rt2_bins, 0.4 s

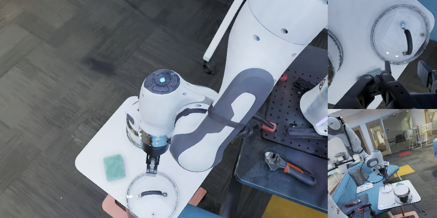R 440 346 173, 3 17 -98, -27 95 16, 45. Camera 313 594 974, 17 -47 -87, -94 -34 0

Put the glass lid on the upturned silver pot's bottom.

0 121 148 116 112 128 140 129
